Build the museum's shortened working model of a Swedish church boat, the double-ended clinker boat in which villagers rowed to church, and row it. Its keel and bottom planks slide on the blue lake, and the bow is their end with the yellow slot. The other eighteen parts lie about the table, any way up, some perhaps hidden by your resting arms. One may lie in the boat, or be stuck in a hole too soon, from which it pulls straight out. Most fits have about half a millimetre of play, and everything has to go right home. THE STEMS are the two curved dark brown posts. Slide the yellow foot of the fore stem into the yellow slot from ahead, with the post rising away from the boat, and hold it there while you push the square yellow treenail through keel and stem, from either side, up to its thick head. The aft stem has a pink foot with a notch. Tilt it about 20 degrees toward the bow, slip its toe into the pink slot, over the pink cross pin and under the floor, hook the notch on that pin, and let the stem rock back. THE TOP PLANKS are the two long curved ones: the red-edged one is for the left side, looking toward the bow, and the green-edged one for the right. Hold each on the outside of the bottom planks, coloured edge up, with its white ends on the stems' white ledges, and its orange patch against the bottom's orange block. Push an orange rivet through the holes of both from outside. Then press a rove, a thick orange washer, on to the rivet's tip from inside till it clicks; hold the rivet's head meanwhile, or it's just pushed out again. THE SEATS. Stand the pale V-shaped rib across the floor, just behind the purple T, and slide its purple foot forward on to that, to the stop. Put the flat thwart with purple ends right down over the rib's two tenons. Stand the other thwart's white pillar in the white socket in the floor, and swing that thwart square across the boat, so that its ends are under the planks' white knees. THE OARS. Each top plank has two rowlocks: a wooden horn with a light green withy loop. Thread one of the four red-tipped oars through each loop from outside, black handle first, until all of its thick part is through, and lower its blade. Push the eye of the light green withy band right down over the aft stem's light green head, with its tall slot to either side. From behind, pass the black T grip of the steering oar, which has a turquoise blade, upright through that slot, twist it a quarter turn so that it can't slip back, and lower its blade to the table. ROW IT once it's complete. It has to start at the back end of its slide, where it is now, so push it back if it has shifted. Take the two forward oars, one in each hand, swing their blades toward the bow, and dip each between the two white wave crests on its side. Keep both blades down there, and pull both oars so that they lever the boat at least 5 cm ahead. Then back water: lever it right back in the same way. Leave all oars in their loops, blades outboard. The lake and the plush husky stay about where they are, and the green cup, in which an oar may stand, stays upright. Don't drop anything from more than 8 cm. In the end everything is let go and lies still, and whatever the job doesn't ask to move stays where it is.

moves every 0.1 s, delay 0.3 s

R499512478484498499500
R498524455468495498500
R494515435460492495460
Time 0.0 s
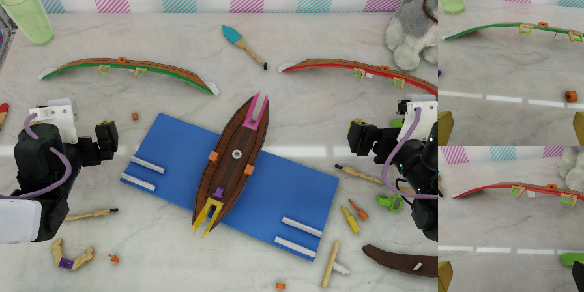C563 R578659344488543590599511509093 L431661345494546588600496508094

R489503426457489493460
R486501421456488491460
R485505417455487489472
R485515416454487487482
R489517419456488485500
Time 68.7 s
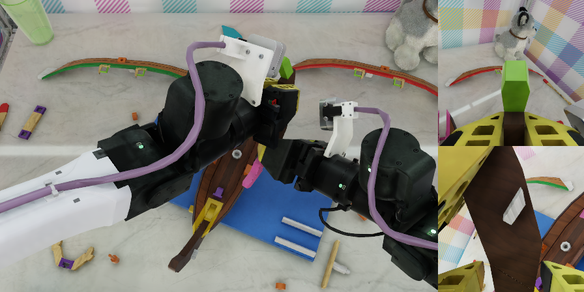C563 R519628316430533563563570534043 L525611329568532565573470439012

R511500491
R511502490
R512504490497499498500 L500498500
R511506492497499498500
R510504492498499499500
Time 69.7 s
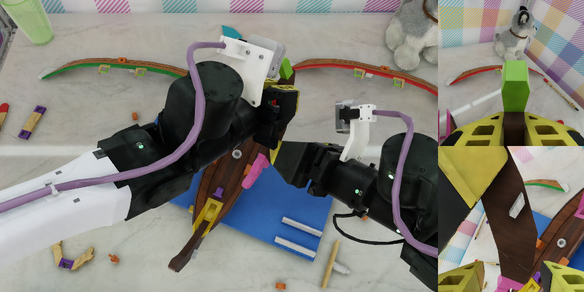C563 R523624313431532565563570534043 L525611329568533565573470439012

R502506495
R502506495
R503505496
R502505496
R501505497
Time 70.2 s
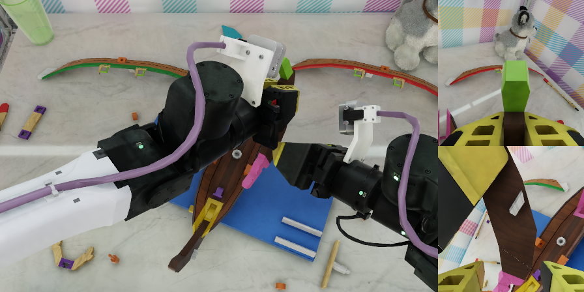C563 R523624312430532564563570533043 L525611329568533565573470439012

R500506498
R501506499
R501505499
R500503500
hold
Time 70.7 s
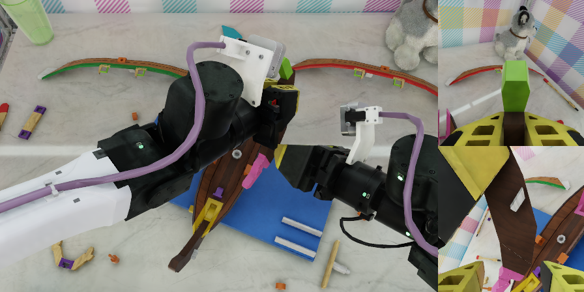C563 R524624312429533563563570534043 L525611329568533565573470439012

hold
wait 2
R514507494496504489500 L499488510505497502490
R528515487490507478500 L497478520509494503490
R547509484488509469500 L499476544515490504490
R561496487489509464500 L501480563520487505490
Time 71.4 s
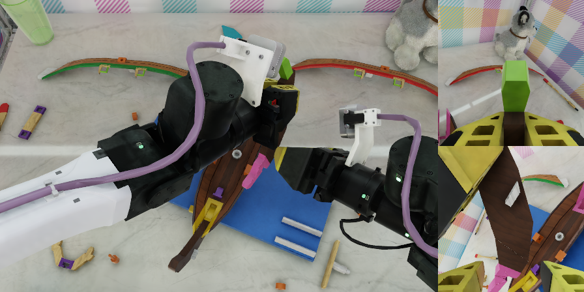C563 R524626311430534562564569534043 L525611329568533566573470439012

R572495490487508462500 L500500579520484507490
R581501492484507460500 L499512583519484508490
R584512493478505460500 L500517578518485507490
R582517495475503461500 L500516573518486506490
R577522498472502466500 L501517557517488504490
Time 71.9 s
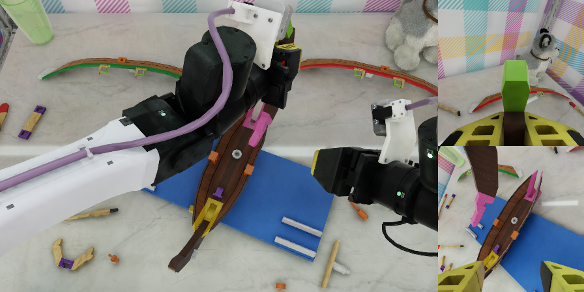C563 R542623308451561563585548519043 L526609348557526578582482446012

R571523500471500470500 L501518545515490503490
R557522501474500477500 L501516527510493503490
R545520503478499482500 L502513517508496502490
R527517501483499488500 L501502510506498500490
R517514501487500491500 L501495508506498499490
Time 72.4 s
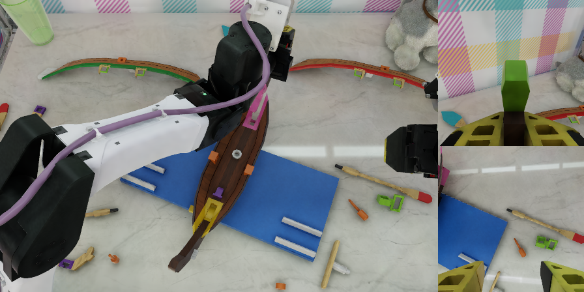C563 R572630312487590542599515500043 L527624371542520589591497458012

R510506499492500494500 L501494506505499499490
R508500498495501495500 L501496506505499500490
R506497497497501496500 L501497506504500500490
R506496497497501497500 L501498505504500500490
R506497497497501497500 L501499504
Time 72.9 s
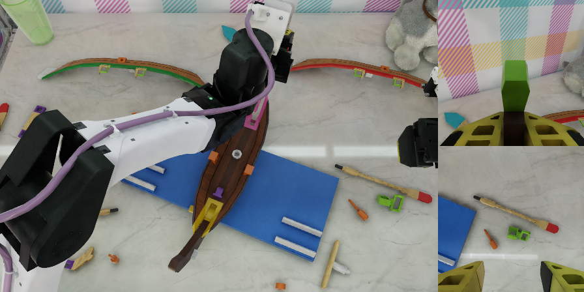C563 R580637314496596527600505500043 L527626373539518590592499460012

R505497497497501497500 L500499504
R505498497497502497500 L500498503
R504500497497501498500 L500498502
R502501498
hold
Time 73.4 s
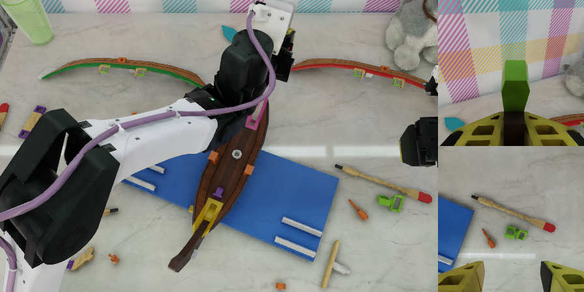C563 R581636314498597526600503500043 L528626374539515591592500460012

L500502499
L501502499
L500502499
L500502499
hold
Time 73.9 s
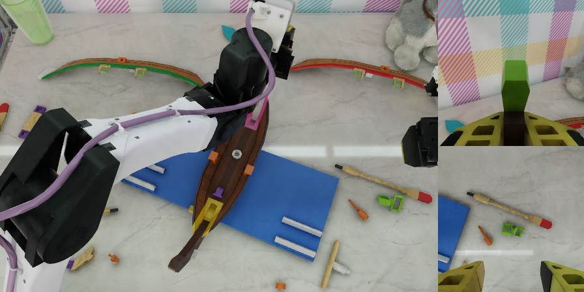C563 R582636314499597524600501499043 L527625375539514591592500460012

L500502499
L501502499
hold
L500502499
L500502499
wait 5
L501505500
L501509500500500500490
L501514500
L501517500
L501518500
L501517500
L500514500
L500513499
L500513499499500500490
L500512499
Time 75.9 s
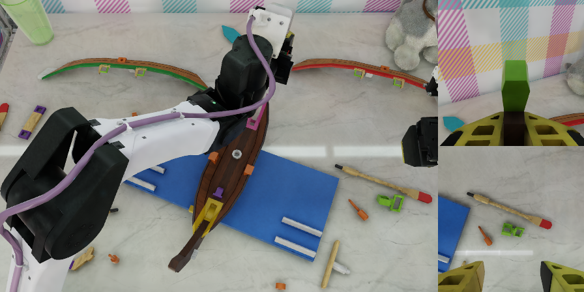C563 R582636314499597524600501499043 L528629375539514591592500460012

L500510499
L500509499
L500508499
L500508499
L500507499
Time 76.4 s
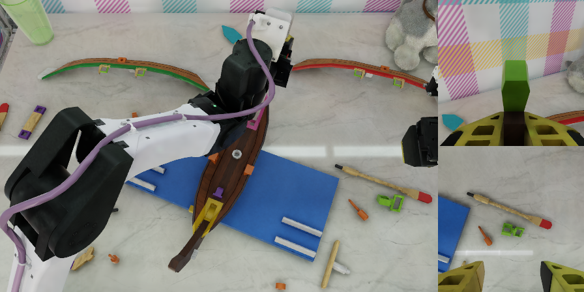C563 R582636314499597524600501499043 L528631375539515591592500460012

L500504500
hold
hold
L500498500
hold
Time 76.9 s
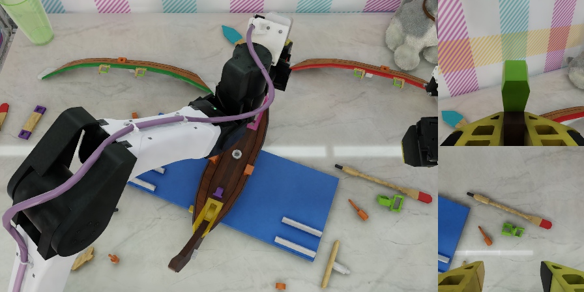C563 R582636314499597524600501499043 L528634375539516591592501460012

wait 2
R494490503503499502500
R487480507506497503500
R467476522513494506500
R449478534518491508500
R432490544520487511500
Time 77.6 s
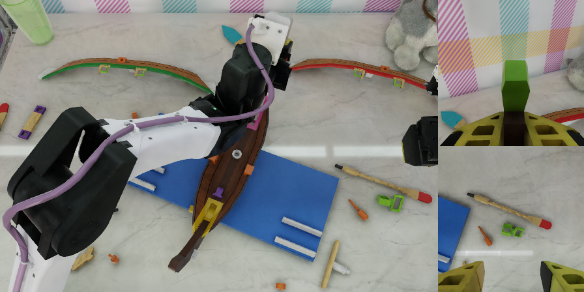C563 R582635314499597525600501499043 L528634375539515591592500460012

R427497552521487512500
R430508553519488512500
R435516550517489512500
R448522539513491511500
R459525531510492509500
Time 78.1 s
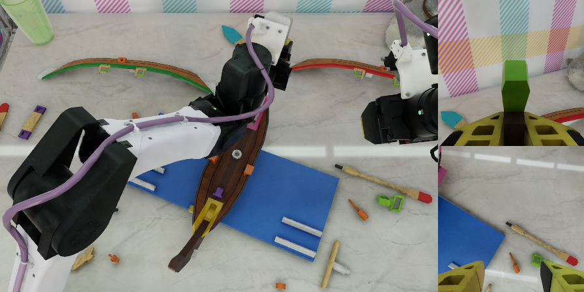C563 R563631326488591540599506516043 L528634375539515591592500460012

R472522520506494507500
R480520512504496505500
R486513506503497504500
R488508503502497503500
R489505503502497503500
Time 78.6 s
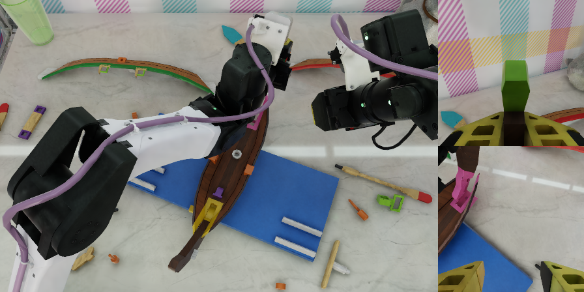C563 R549639337478586546596511526043 L528634375539515591592500460012

R489505502502497503500
R489504502502497503500
R490504502502498503500
R492504501502498502500
R495504500
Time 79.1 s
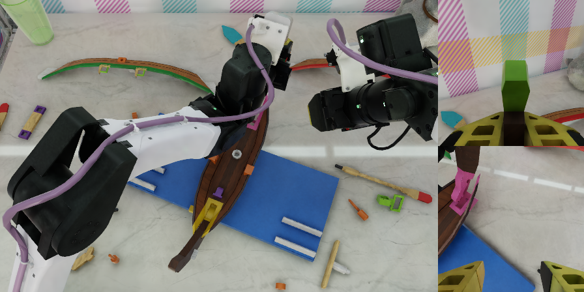C563 R548641338476585546596512527043 L528634375539515591592500460012

R497501500
hold
hold
hold
hold
